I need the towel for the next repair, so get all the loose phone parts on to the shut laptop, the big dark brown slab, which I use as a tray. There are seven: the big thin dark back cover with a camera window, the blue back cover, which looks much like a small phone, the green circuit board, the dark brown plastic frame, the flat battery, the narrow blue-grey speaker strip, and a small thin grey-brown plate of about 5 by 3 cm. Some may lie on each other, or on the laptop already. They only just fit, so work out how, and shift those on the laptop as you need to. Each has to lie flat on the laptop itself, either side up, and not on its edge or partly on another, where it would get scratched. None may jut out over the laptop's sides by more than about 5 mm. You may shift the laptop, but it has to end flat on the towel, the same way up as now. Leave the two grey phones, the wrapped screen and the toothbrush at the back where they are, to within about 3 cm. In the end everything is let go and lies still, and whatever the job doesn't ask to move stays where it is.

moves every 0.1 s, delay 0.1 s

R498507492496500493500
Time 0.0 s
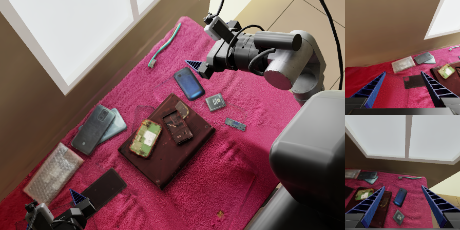C572 R513742376430556543553500585104e599738316 L427743274454557568583500556104e504730192

R496514484491500486500
R490519473487499479491e464486539
R488525467484500474491e479464583
R487529463484503473488
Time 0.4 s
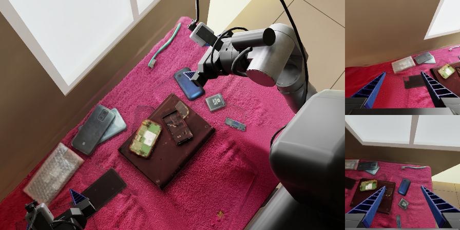C572 R511749367445577532553503584098e589733327 L427743274454557568583500556104e504730192

R492536462484508470492e466427584
R492542457485515472487e450448538
R490542458488520477490e446477497
R487543456494520489488
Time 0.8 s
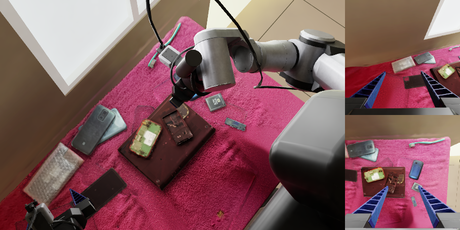C572 R506763349479597516567502574083e577715351 L427743274454557568583500556104e504730192

R488543459499521497492
R494541470499518499494
R498537484499515499500e495504491
R500524495500508499500e498495504
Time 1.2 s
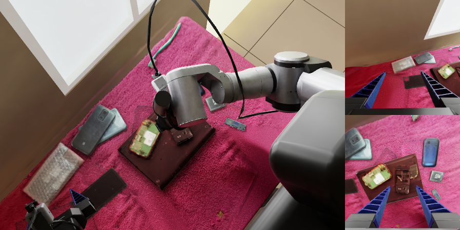C572 R501780335489598516586501552073e567719341 L427743274454557568583500556104e504730192

R501511501
R500503502
hold
hold
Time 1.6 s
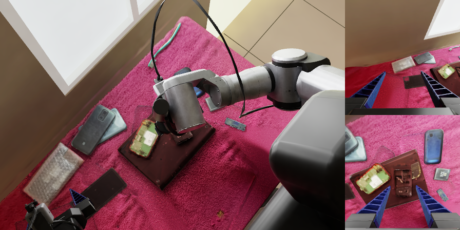C572 R501784334491598517587500549072e567718342 L427743274454557568583500556104e504730192

hold
R501503499
R502506498500499500500
R502509498
R501510499e499493507
R501511500e498492508
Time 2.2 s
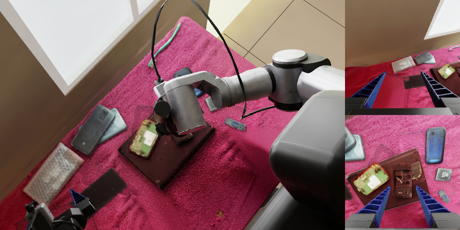C572 R501787333490598517587500549072e567718342 L427743274454557568583500556104e504730192

R500510503
R500507500
R500503499
R500501499500499499494
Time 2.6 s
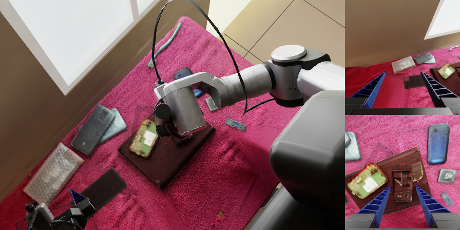C572 R502790334491598517587500549072e567716343 L427743274454557568583500556104e504730192

R500501499500499499494e497493506
R500500499500500500488e498493506
R500500502501500500488
R500500499500500500488
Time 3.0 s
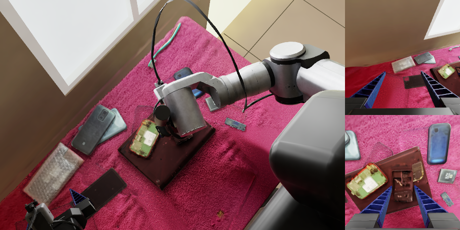C572 R502791334491598518587499549061e566715344 L427743274454557568583500556104e504730192

R500500499499500500488
R500500500499500500488
R500500500500500500488
R500500500500500500494
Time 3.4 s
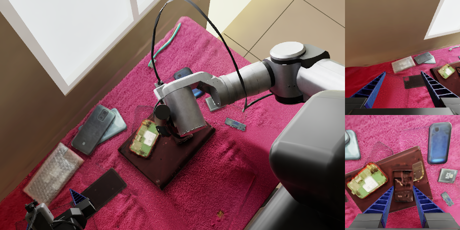C572 R502791333491598517587500550054e566715345 L427743274454557568583500556104e504730192

R500500500500500500494
R500493500500500500494
R500486500500500500504
R500484496500507501500
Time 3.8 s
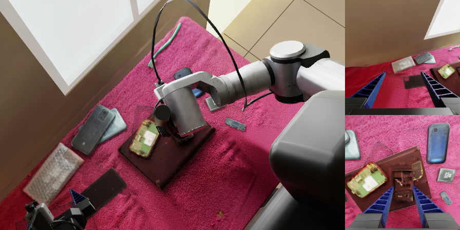C572 R502789333491598517587499550054e566715345 L427743274454557568583500556104e504730192

R501486493500515501500
R502490486499523501500e492497497
R504494483499529500500e491498495
R505497483500531500500
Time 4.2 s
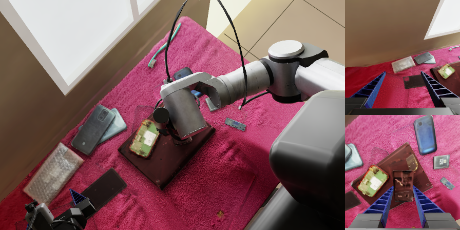C572 R503784330496598518597500523054e564714344 L427743274454557568583500556104e504730192

R505499482500532501500
R505500481499532500500
R505500481499532500500e493501492
R505501482500532501500e494499495
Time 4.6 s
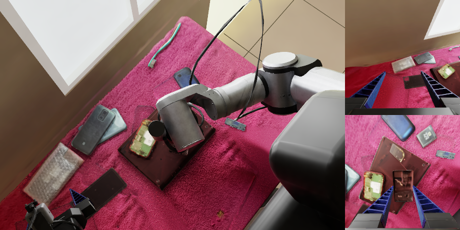C572 R505784322504598518597501474054e562717338 L427743274454557568583500556104e504730192

R505502484501531501500
R504504485500524500500
R504506488499519500500
R502507494499510500500e498496504
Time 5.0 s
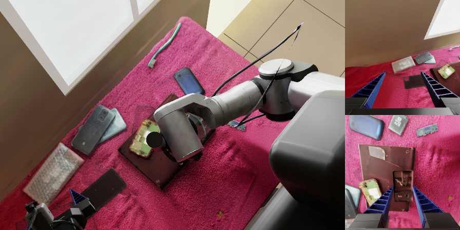C572 R507785316510598516578502438054e560717335 L427743274454557568583500556104e504730192

R501507498e496490510
R500503504
hold
hold
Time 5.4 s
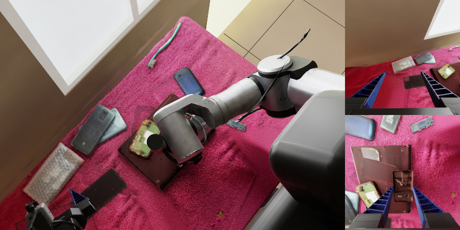C572 R507787315511598514575501433054e560716337 L427743274454557568583500556104e504730192

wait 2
R500502500
R501504501
R501506501
R501507501e496490508
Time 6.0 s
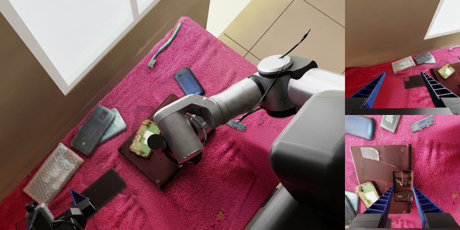C572 R507788315511598514575502433054e560716337 L427743274454557568583500556104e504730192

R501508500e494487510
R500507504
R501505501
R500502501
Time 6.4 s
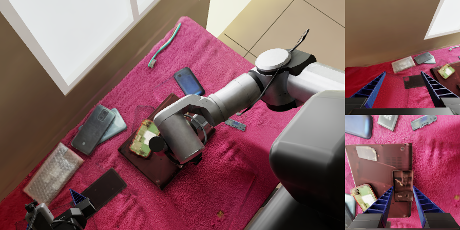C572 R507790316511598514575501433054e559713339 L427743274454557568583500556104e504730192

R500502500500500500514e494489506
R500501500500500500505e493486508
R499500504
hold
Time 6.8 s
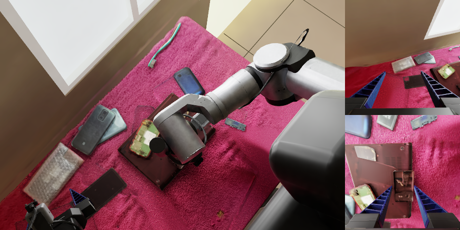C572 R507791316511598514575501433061e557710341 L427743274454557568583500556104e504730192

hold
hold
hold
hold
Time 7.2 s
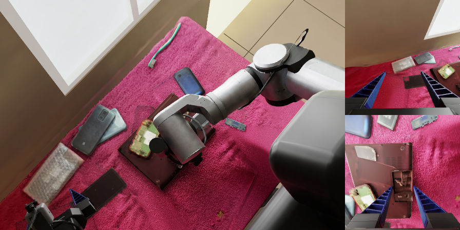C572 R507791315511598514575501433060e557710341 L427743274454557568583500556104e504730192

hold
hold
hold
R500496500
R500493500
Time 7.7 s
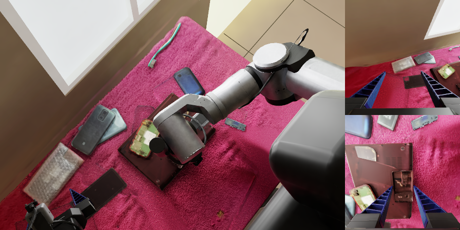C572 R507791316511598514574501433060e557709341 L427743274454557568583500556104e504730192

R500488499
R500484499e494485508
R498485506500491500500e495481512
R498488516501482500500
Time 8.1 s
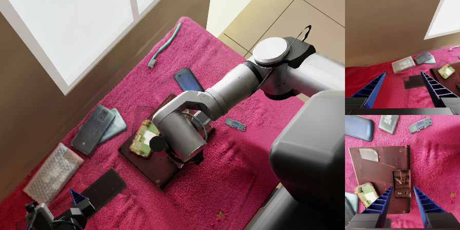C572 R508786316511598514576501435060e556706344 L427743274454557568583500556104e504730192

R499493522500475500500
R499495527500468500500
R500497530501466500494
R499499529500466500494
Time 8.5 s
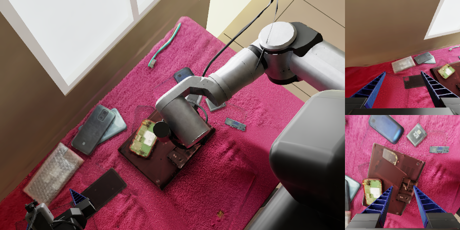C572 R507783326505598518596501471059e559700351 L427743274454557568583500556104e504730192

R499500529500466499494
R500500529501466499500
R500501529501466500495
R500503529500467500500
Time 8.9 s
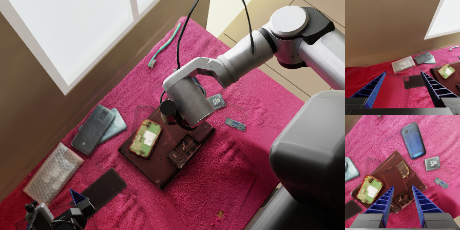C572 R507783338496598519597500523052e564695357 L427743274454557568583500556104e504730192

R500506523500474499500
R500509519501480500500e510505504
R500508509500489500500e507508501
R501507502
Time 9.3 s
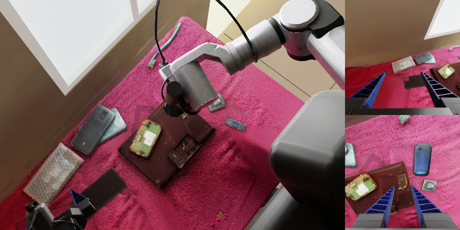C572 R507786347490598517583499556049e568694360 L427743274454557568583500556104e504730192

R499503498
R500502498
hold
hold
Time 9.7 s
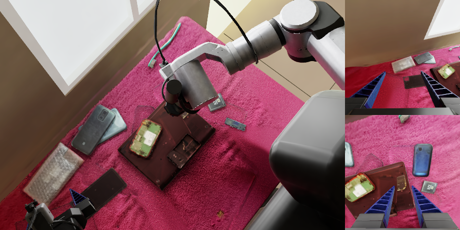C572 R507787348490598516582499557049e569695360 L427743274454557568583500556104e504730192

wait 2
R499502499
R499504499500498500500
R500506499
R501507500
R501507500
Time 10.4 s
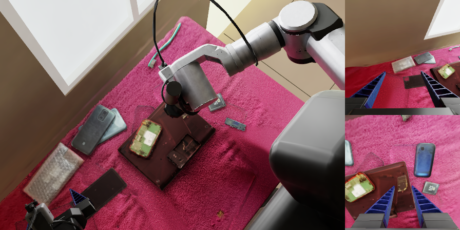C572 R506789347489598516581500558049e569696360 L427743274454557568583500556104e504730192

R501507500
R501505500
R500503500
R500502500
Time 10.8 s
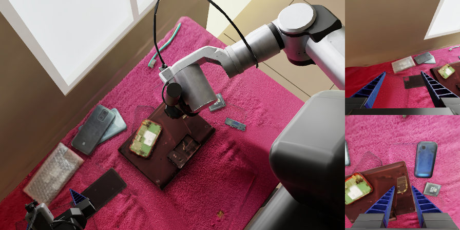C572 R506791347489598516581500558049e568697359 L427743274454557568583500556104e504730192

hold
hold
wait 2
R500500501500500500495
R500500500500500500495
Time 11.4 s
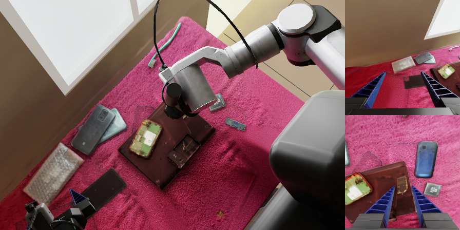C572 R506791347489598516581500558048e568698359 L427743274454557568583500556104e504730192

R500500500500500500494
R500500500500500500494
R500500500500500500494
R500500500500500500494
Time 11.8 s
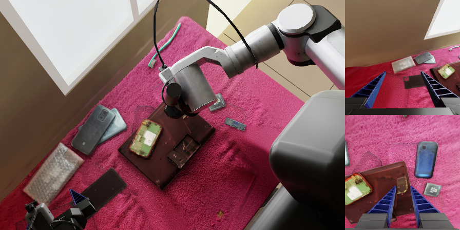C572 R506791347489598516581500558041e568698359 L427743274454557568583500556104e504730192

R500500500500500500494
R500500500500500500494
R500500500500500500494
R500500500500500500494
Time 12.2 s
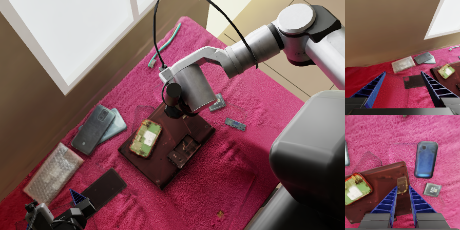C572 R506791347489598516581500558033e568698359 L427743274454557568583500556104e504730192

R500500500500500500494
R500500500500500500494
R500500500500500500494
R500500500500500500494
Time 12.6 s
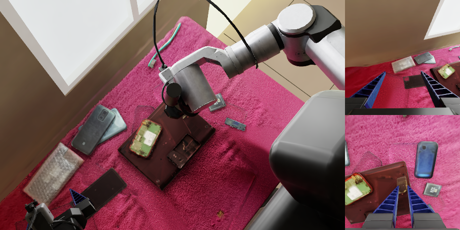C572 R506791347489598516581500558026e568698359 L427743274454557568583500556104e504730192

R500500500500500500495
R500493500500500500495
R500486500500500500507
R494482507500495500500
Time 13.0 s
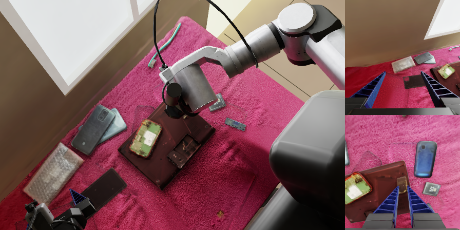C572 R507790347490598516581499559025e568697359 L427743274454557568583500556104e504730192

R489481513500489500500
R486490519501487501500
R485500520500486501500
R492505512500492500500
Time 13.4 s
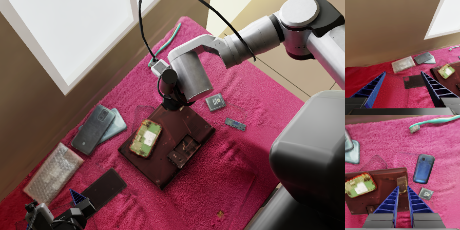C572 R503785352487598514570499572025e568693361 L427743274454557568583500556104e504730192

R497505505
R499503499
hold
hold
